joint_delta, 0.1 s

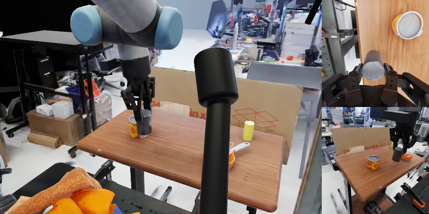R joints -181 -75 110 -126 -98 -92, 536 94 137, 1 -14 -99, 100 3 0, 40. Camera 3 -262 446, 79 45 -42, 49 -87 0

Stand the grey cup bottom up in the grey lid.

R543566402539500542489
